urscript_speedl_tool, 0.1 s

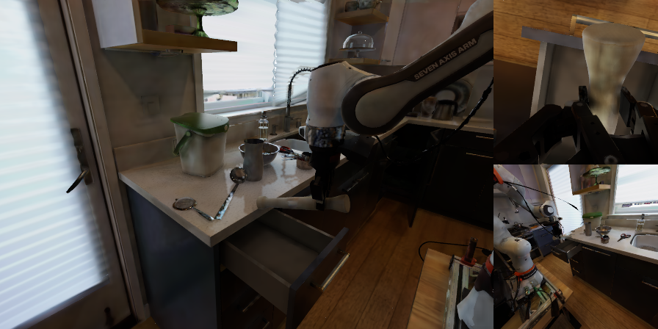R 209 326 561, 11 99 2, -54 8 -84, 34. Camera 417, 0 36 93, 100 -1 0

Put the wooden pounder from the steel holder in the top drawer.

speedl(in_tool([0.034, 0.034, 0.141, -0.09, 0.03, 0.22]), a=5)
rq_move(255)
